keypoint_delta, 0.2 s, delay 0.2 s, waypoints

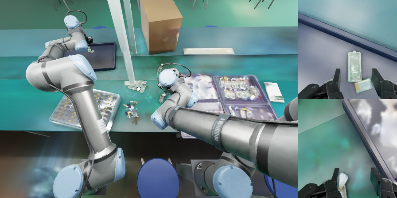R 125 699 417, 17 92 35, 90 -1 -44, 50. L -533 694 858, -23 88 42, 87 -1 49, 50. Camera 766, -1 89 45, 100 1 0

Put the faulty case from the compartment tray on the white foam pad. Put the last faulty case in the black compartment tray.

R455504446486500493486500515 L499501500504500502496500499
